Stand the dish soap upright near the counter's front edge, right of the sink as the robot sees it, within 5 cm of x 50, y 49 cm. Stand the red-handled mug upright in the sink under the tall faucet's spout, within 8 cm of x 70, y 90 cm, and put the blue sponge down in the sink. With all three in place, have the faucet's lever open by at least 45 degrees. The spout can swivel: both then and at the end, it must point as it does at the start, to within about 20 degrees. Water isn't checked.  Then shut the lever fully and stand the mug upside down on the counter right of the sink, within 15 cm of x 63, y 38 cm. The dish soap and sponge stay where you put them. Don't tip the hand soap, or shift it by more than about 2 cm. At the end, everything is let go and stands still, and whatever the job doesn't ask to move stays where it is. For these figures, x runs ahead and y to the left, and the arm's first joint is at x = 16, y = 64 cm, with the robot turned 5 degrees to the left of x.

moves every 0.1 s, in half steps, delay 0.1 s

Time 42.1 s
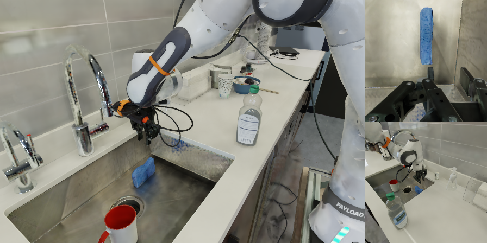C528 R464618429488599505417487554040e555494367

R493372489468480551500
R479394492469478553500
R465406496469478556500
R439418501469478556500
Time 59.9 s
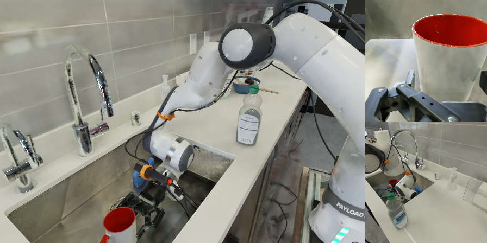C528 R459652351449529419416504555086e545527392

R487500502497502505460
R490500501497502505460
R492500502498502503460
R495502501
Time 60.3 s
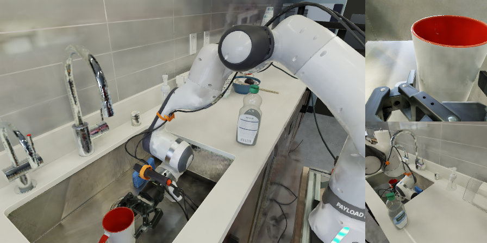C528 R457652351448527419417503555084e545528392

hold
hold
hold
hold
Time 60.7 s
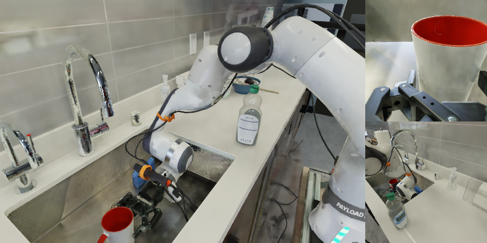C528 R457652351447526419417503556084e545528393

R503488502506500497490
R505474503510500494490
R520452514525500485490
R532428524539498474490
R556418535552496463490
R573414541560494457490
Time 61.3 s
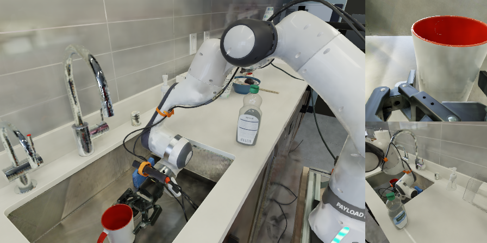C528 R457650355447536423417500556084e546522390

R592416545565492453490
R601422550565494453490
R604424552565496453490
R605426555564500454490
